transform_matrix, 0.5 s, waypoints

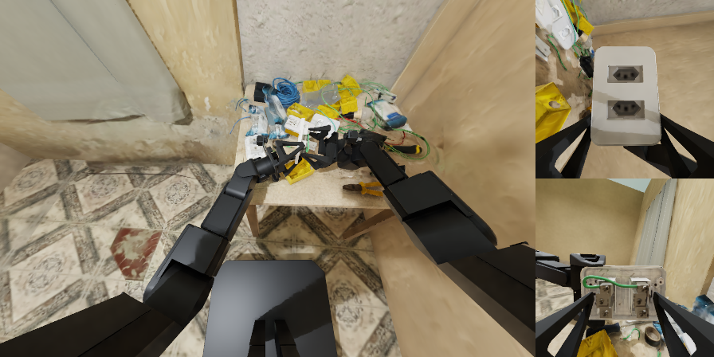R 576 -102 160, 11 95 29, 96 -17 20, 84. L 541 -78 154, 35 -92 18, -19 12 98, 82. Base. Camera 218 22 552, 50 -1 -86, 0 -100 1
right matrix: -0.241 0.964 0.112 0.576 -0.257 -0.175 0.950 -0.102 0.936 0.200 0.290 0.160; gripper: 0.084
left matrix: 0.917 -0.189 0.350 0.541 0.375 0.115 -0.920 -0.078 0.134 0.975 0.176 0.154; gripper: 0.082
base: 0.000 0.000 0.000

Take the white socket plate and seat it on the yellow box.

right matrix: -0.248 0.963 0.109 0.575 -0.270 -0.176 0.947 -0.109 0.931 0.205 0.303 0.161; gripper: 0.087
left matrix: 0.917 -0.188 0.351 0.541 0.374 0.107 -0.921 -0.075 0.136 0.976 0.169 0.151; gripper: 0.041
base: 0.000 0.000 -0.001
